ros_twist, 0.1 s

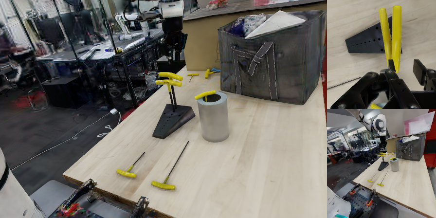R 683 -5 267, 3 16 -99, 96 -29 -1, 34. Camera -35 -409 505, 72 51 -47, 47 -86 -20

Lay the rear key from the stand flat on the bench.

twist: {linear: {x: -0.001, y: 0.030, z: -0.149}, angular: {x: 0.00, y: 0.00, z: 0.00}}
gripper: {position: 0.033}
